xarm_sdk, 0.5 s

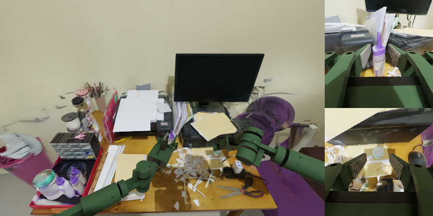R 629 -323 90, 45 -1 -89, -3 -100 0, 59. L 700 -51 120, 90 -38 -21, -39 -92 0, 45. Base. Camera 110 0 802, 78 0 -63, 0 -100 0
right.set_servo_cartesian([628.7, -322.8, 89.9, 179.9, -26.9, -1.7])
right.set_gripper_position(586)
left.set_servo_cartesian([699.8, -51.3, 120.1, -178.7, -78.0, -24.0])
left.set_gripper_position(454)
base.move(0.0, 0.0, 0.0)

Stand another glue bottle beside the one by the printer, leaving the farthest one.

right.set_servo_cartesian([628.6, -322.7, 89.8, 179.9, -26.8, -1.6])
right.set_gripper_position(596)
left.set_servo_cartesian([690.3, -48.5, 132.5, -179.1, -78.1, -23.6])
left.set_gripper_position(478)
